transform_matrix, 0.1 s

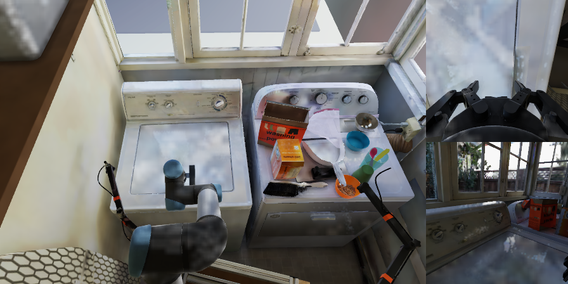R 551 169 45, 28 1 -96, -96 -3 -28, 85. Camera -60 4 1242, 58 1 -81, 0 -100 -1
matrix: 0.029 -0.958 0.284 0.551 -1.000 -0.028 0.007 0.169 0.001 -0.285 -0.959 0.045; gripper: 0.085

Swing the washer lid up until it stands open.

matrix: 0.029 -0.960 0.280 0.554 -1.000 -0.028 0.007 0.168 0.001 -0.280 -0.960 0.008
